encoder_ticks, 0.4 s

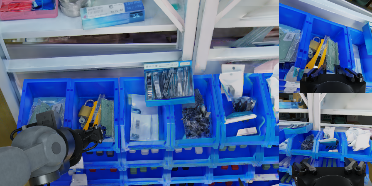R joints -81 64 25 119 23 -21 10, 531 -224 84, 95 12 -27, 13 -99 3, 89. L joints -36 -55 101 -79 -145 6 -14, 685 129 48, 61 -32 -72, -1 -91 40, 21. Camera 138 56 968, 58 -2 -81, -4 -100 0
1130,2776,2337,3401,2313,1811,2165,89,1637,1419,3193,1153,399,2114,1885,21

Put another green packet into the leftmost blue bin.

1130,2776,2337,3401,2313,1811,2165,89,1666,1406,3170,1178,410,2116,1882,22
